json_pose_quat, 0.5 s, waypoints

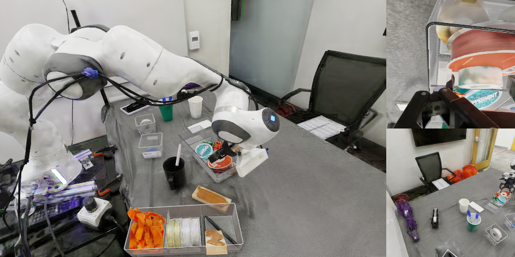R 585 -222 61, -11 59 -80, -98 -18 1, 67. Camera 260 -731 621, 33 75 -57, 89 -44 -7
{"arm": {"position": [0.585, -0.222, 0.061], "rotation": [0.199, -0.727, 0.610, 0.243], "gripper": 0.067}}

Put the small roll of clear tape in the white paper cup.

{"arm": {"position": [0.584, -0.222, 0.060], "gripper": 0.027}}
